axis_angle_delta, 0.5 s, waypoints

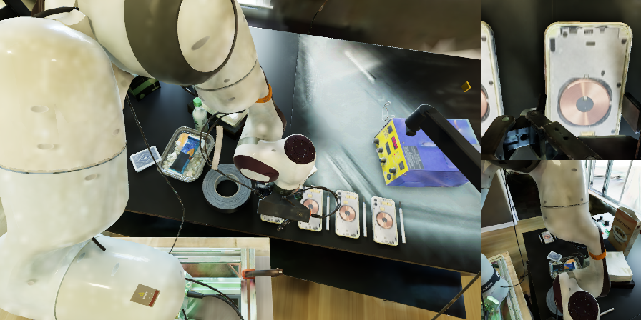R 241 -329 9, -1 0 -100, 17 99 0, 76. Camera -10 -188 809, 44 -3 -90, 0 -100 4

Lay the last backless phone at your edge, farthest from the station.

position: 0.0 -0.2 0.1; rotation: -0.50 -0.66 -0.55 0.5; gripper: 3.5
